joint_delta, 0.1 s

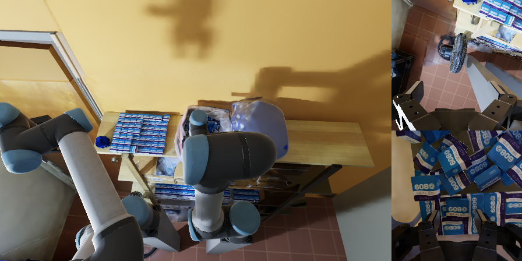R joints -172 -78 135 -147 -87 12, 379 -6 54, 0 5 -100, -6 -100 -5, 48. L joints -143 -117 116 -90 -91 18, 163 498 355, 3 0 -100, 33 -95 0, 85. Camera -151 -36 1126, 51 3 -86, 5 -100 0

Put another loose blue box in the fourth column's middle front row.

R500539508453500500501
